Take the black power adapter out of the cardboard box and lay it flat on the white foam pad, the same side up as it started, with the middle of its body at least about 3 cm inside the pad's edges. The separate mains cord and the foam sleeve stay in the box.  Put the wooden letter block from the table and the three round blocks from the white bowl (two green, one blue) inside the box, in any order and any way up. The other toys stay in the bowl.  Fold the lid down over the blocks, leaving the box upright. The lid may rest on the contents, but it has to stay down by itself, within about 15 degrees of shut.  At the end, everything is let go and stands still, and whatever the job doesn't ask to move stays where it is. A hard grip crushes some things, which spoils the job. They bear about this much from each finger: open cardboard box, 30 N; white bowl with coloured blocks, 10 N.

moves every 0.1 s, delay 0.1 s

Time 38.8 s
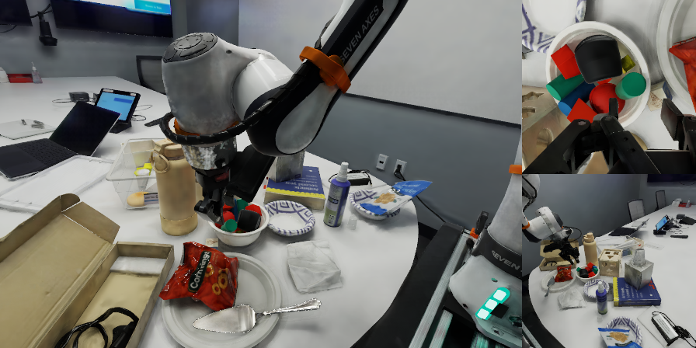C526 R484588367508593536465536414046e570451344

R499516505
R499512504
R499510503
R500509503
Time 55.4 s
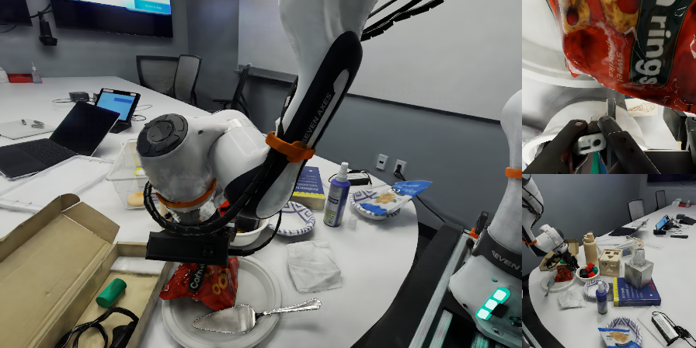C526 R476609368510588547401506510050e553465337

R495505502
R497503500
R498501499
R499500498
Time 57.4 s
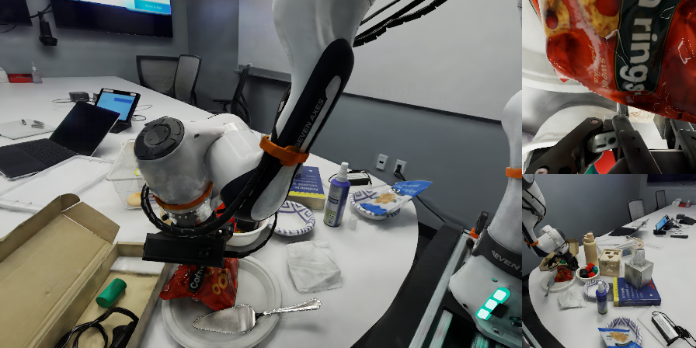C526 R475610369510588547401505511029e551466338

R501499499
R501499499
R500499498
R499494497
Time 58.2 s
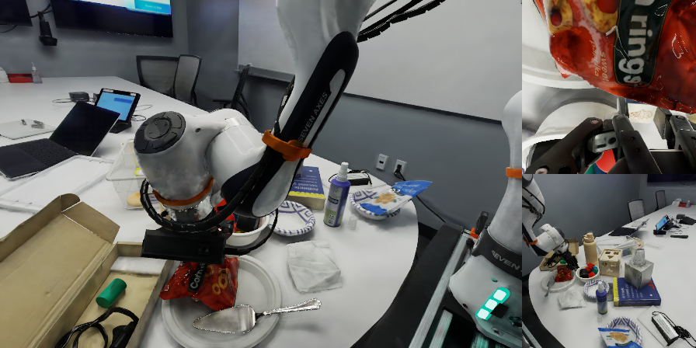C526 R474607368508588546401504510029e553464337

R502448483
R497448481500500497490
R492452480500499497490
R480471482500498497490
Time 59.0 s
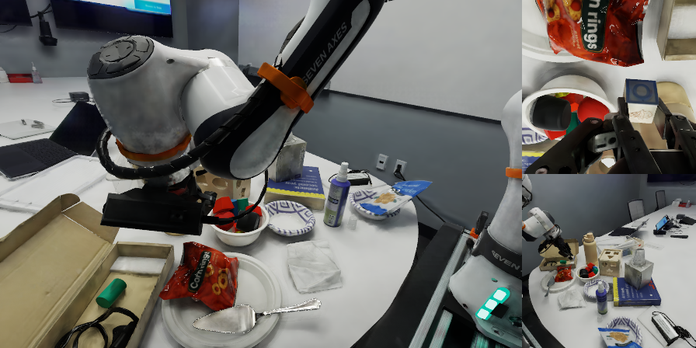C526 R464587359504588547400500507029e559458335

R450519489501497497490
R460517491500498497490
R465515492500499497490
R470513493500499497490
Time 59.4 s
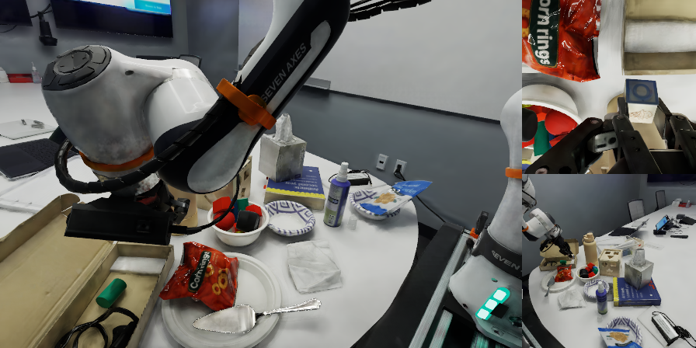C526 R452590356501588547400499504029e552465334

R472511493501499497490
R476511492501499496490
R479510492501500496490
R482510493501500496490
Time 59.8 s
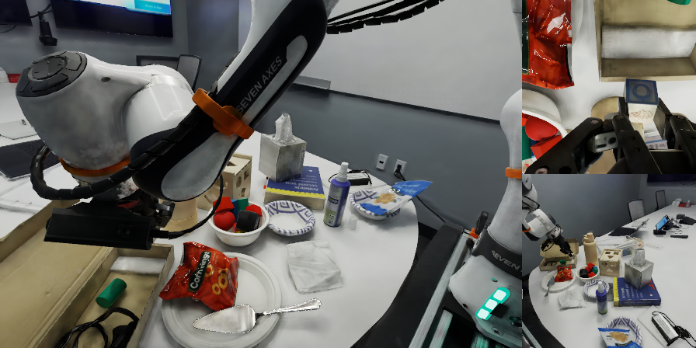C526 R446591356500588547400498503029e548469334

R484509493500500497490
R485509494500500497490
R487509494500500496490
R489509494501500496490
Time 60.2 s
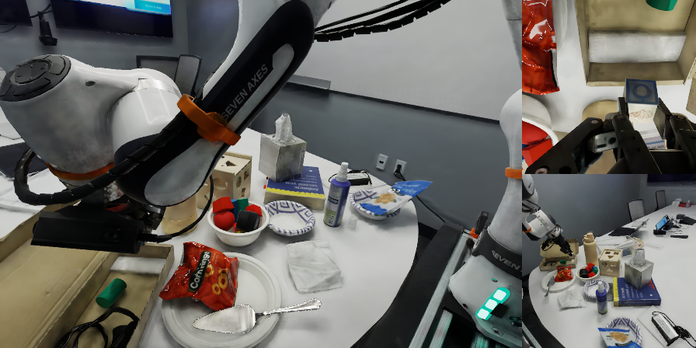C526 R442592355499588547400498502029e546472333

R490508494501500496490
R493508494500500496490
R495507495500500496490
R496506495500500496490
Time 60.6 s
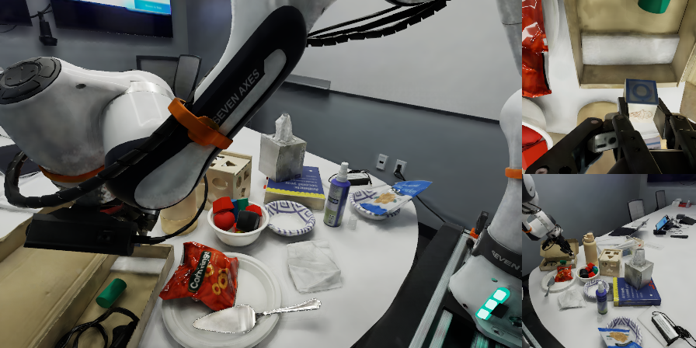C526 R440593354499588547400498502029e545474333

R497506495500500496490
R497506495500500496490
R496506496
R496504498
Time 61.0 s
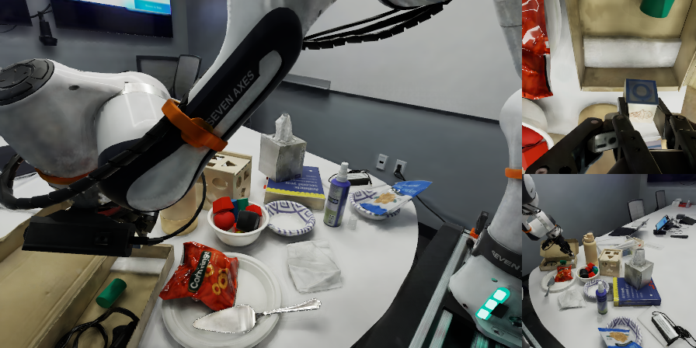C526 R440594354502588547400501502029e544475333

R497501500
R498499502
R499498502
R501498502
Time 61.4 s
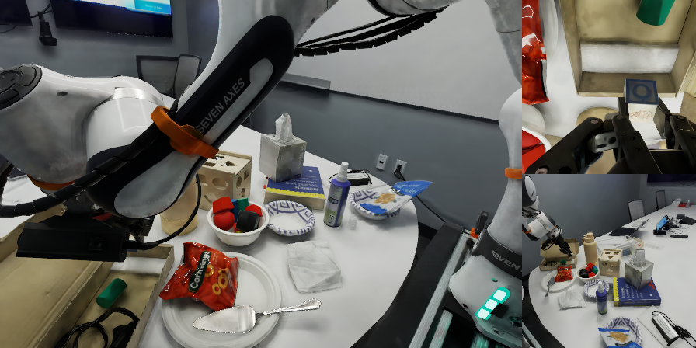C526 R439595353503588547400502502029e543477332

R501499501
R502499500
R502499499
R502499499
R502499500
R502499500
R502499500
R500508500
R499516500
R499517500
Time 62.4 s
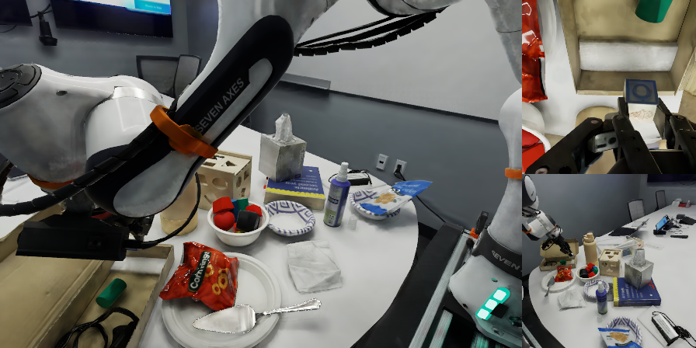C526 R439595353503588547400502502029e542478332

R497521500
R495522500
R492520500
R490519499500500503490
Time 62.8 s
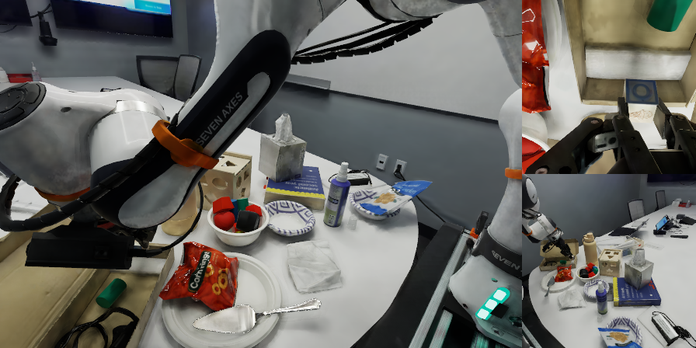C526 R441599354505588547400505502029e541479332

R489517499500500504490
R489516499500500504490
R489513499500500504490
R489512500500500504490
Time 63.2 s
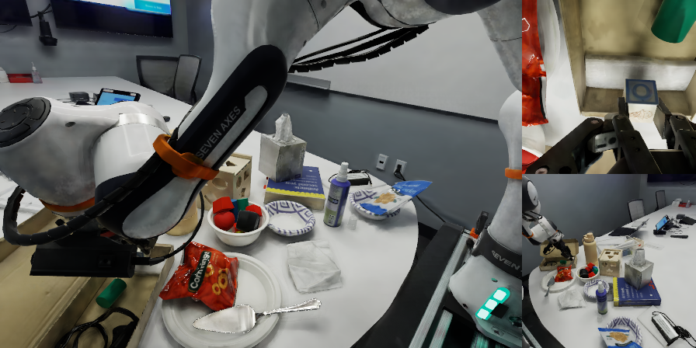C526 R441603353505588547400505501029e540481332

R488512500500501504490
R489511500501501504490
R489510500501501504490
R489508499501501504490
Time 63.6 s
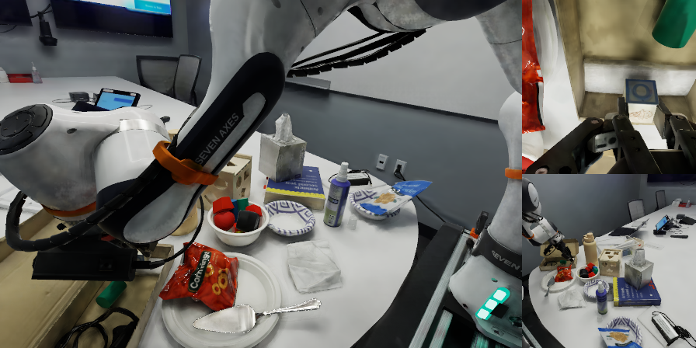C526 R441605354505588547400505501029e540483332

R489506499500500504490
R489505500500500505490
R489505500500500504490
R492505501501501504490
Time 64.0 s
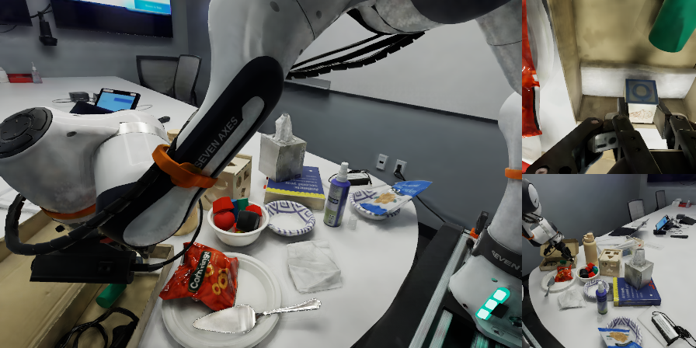C526 R440606353504588547400504501029e539483331

R494504501
R496502501
R498500501
hold
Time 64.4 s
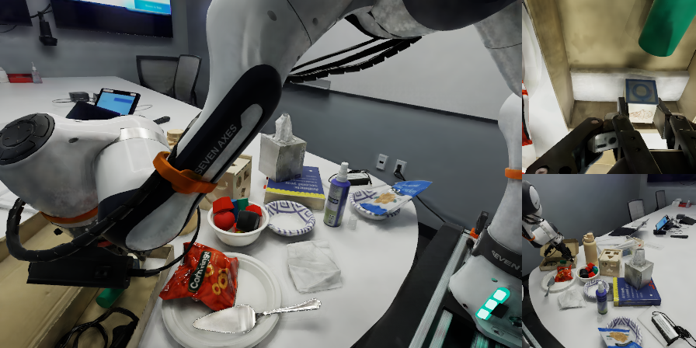C526 R438607353502588547400501502029e539484331

hold
hold
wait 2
R501499500500500499514
R501499500500500499513
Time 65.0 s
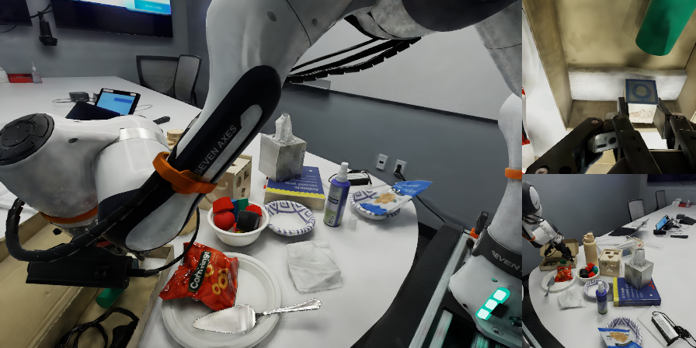C526 R438607353502588548400501502029e539485331

R501499500500500499513
R501499500500500499506
hold
hold
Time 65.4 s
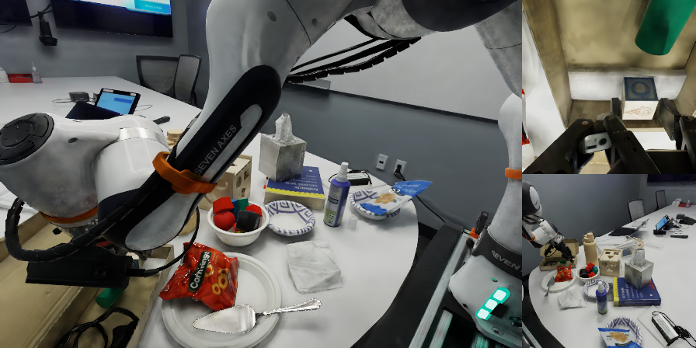C526 R438607353502588548400501502041e539485331

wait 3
R502500500
hold
R501490496
R501479492
R504469491498498500507
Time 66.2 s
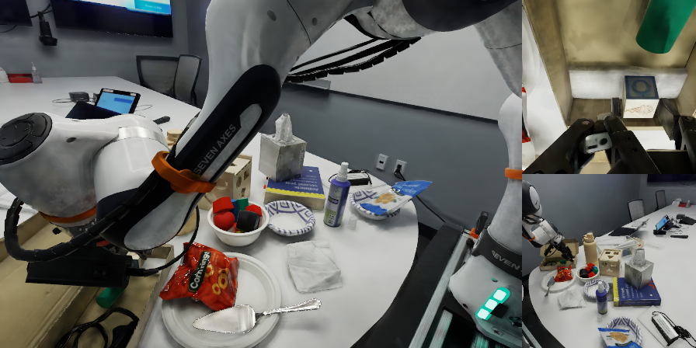C526 R438606353502588548400501502041e539484331

R509463491497497499507
R524467499494491498506
R538474507490485497500
R549482514487481496500
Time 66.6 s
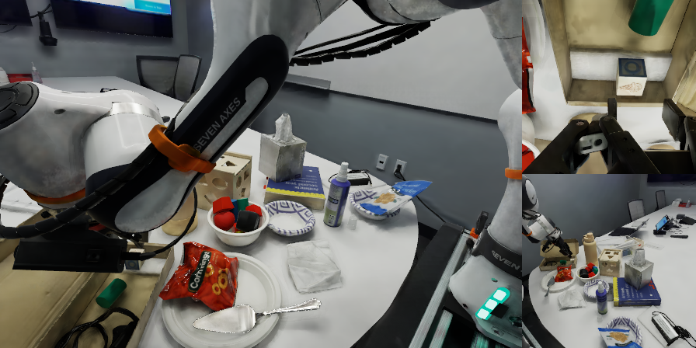C526 R438597352500588548400502497048e542479332

R554486519485479497500
R555488521484478498500
R555488519484477498500
R554488519484476498500
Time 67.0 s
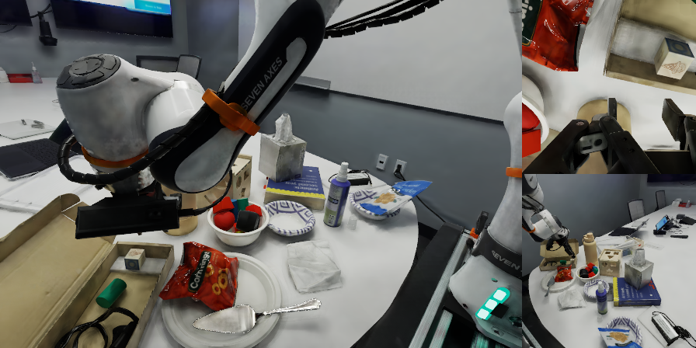C526 R448594360496593538403505477048e551467339

R552488519484476499500
R549488520484476499500
R547488522485475500500
R545488523485475500500
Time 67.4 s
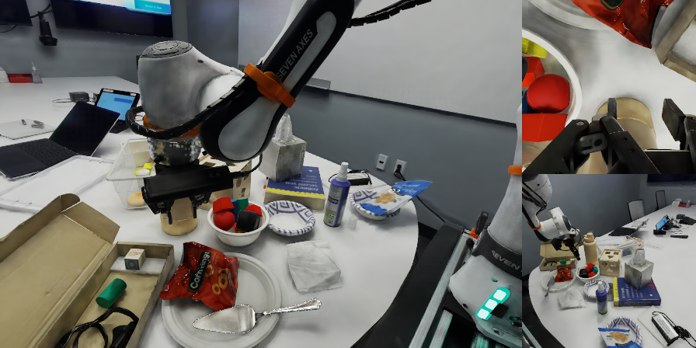C526 R461592368494597522411505454048e561459348

R543488524486475500500
R542488524486476500500
R540488525487476501500
R539489527487476501500
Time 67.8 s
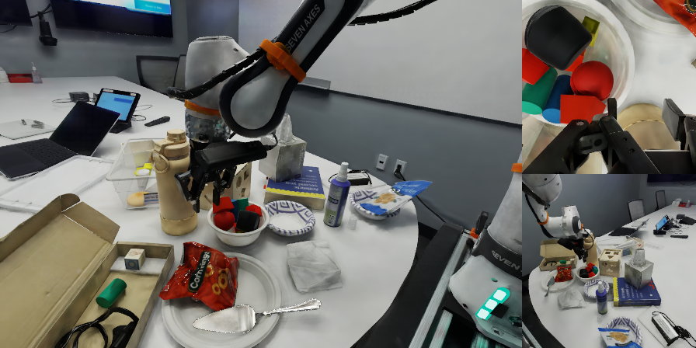C526 R473590377493600505426499433048e570455356

R539489528488477500500
R537489530489480499500
R532488528491483499500
R525488525493486499500
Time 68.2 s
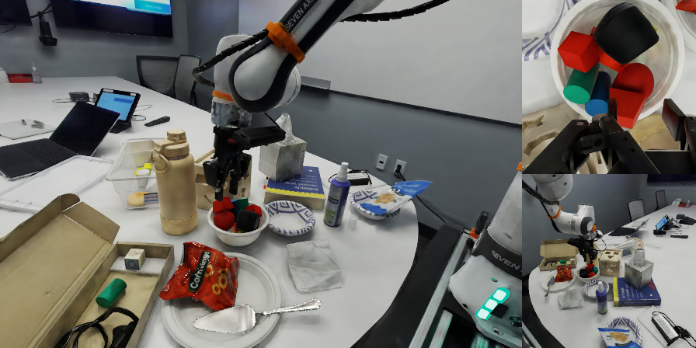C526 R483588387495600491443490419048e576453361

R519489521494488500500
R512490513495492501500
R509492511496494501500
R508493509496495501500
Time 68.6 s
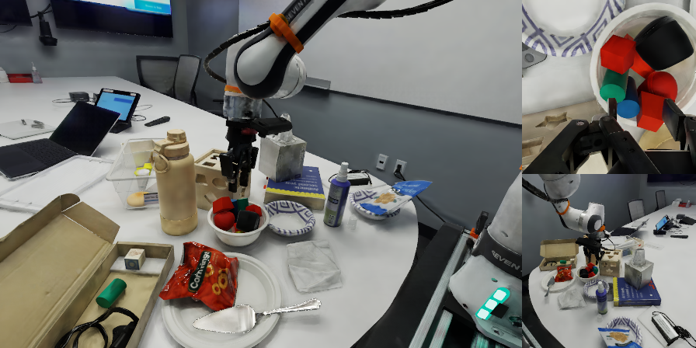C526 R489587394498599486453486413048e579453364

R507494509497496500500
R506494509497497501500
R505495509497497501500
R505496509497497501500
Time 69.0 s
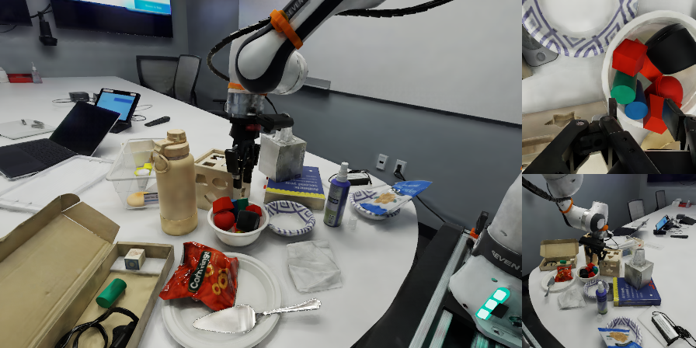C526 R492585397499599483457485411048e580453365

R504496509497497501500
R503497507497498501500
R501498505497499501500
R499499502
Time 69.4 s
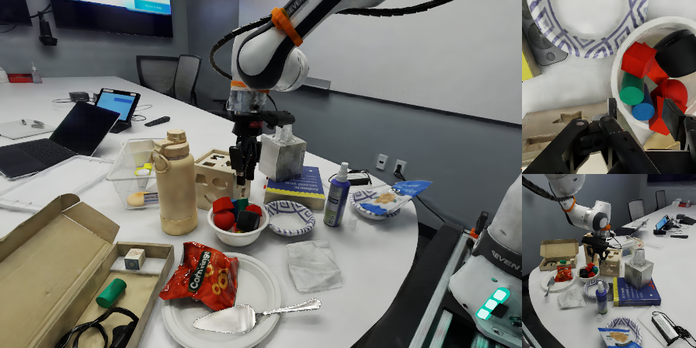C526 R494584399501598482461484409048e581453366

R498499501
R498499500
hold
hold
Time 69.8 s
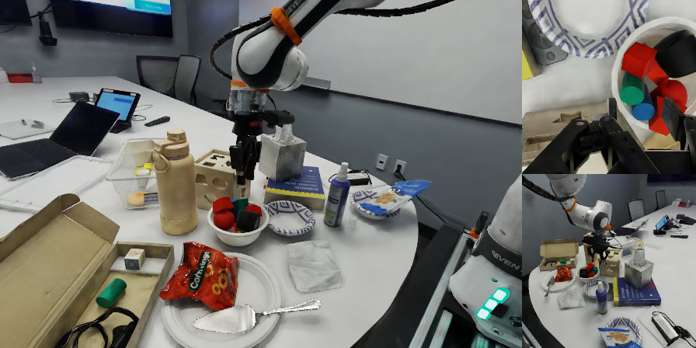C526 R493584399501598481461483410048e581454367

hold
hold
hold
hold
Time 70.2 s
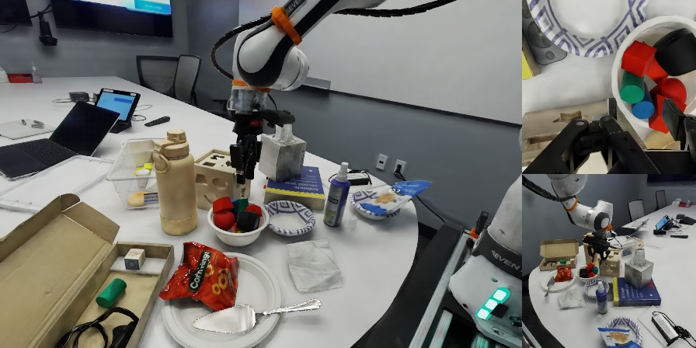C526 R493584400500598480461481410048e581454367

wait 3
R500509499
R501518498499501501500
R500517498
R499520499
R498520500
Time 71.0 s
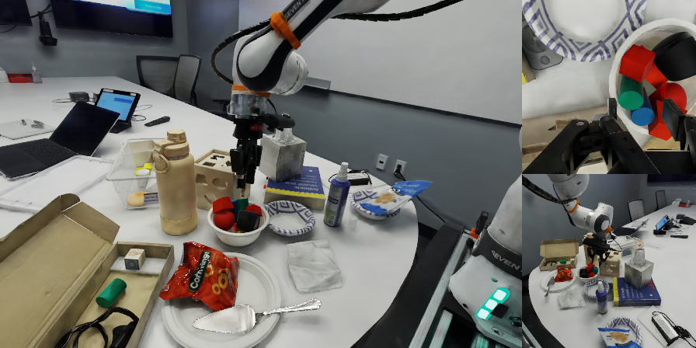C526 R494587398500598478460480410048e580455369

R498518501
R499517501
R499516501503500501500
R500514501503500501500
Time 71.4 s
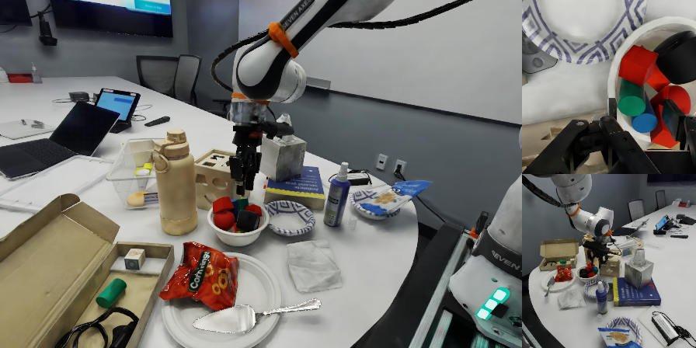C526 R493591397500597476460478411048e579457371

R500514502504500501500
R501514502504500501500
R501513502504500501500
R502512502505500501500
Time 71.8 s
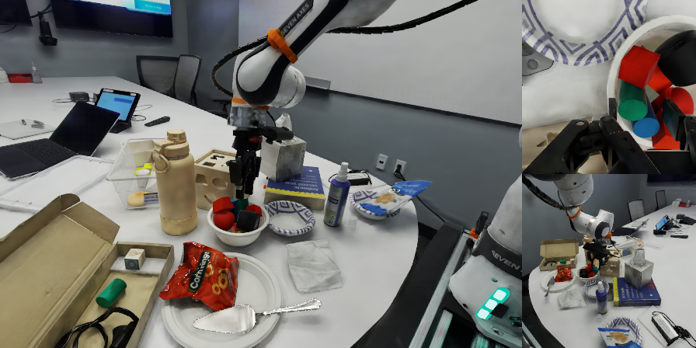C526 R493594397499597475460477411048e578458372

R501510502505499501500
R502508503505499500500
R502507503505499500500
R502506504505499500500
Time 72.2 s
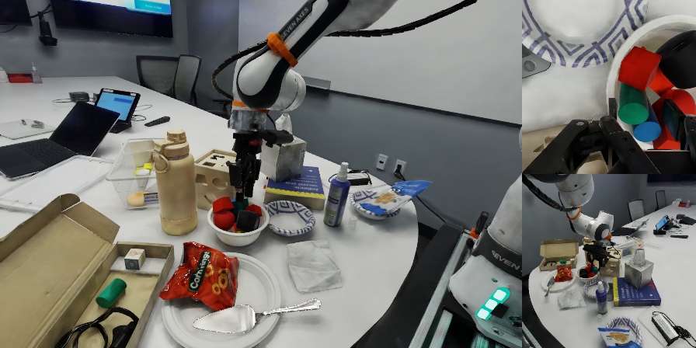C526 R493596396499597475460477412048e578459373

R502506504505499500500
R502505505505499500500
R501504503504500500500
R501502501
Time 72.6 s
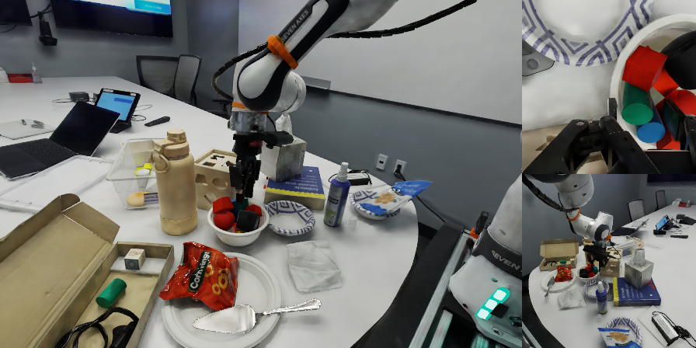C526 R493597397499597477461478411048e578459373

hold
hold
R501498501
R501498501
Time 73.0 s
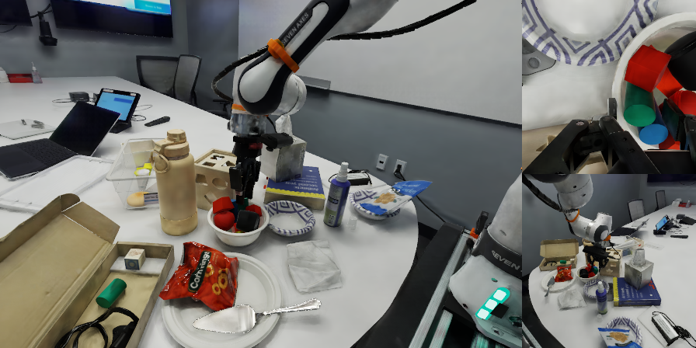C526 R493598397499598479461480410048e577459372

R501498500
R501498500
R501498500
R501498500
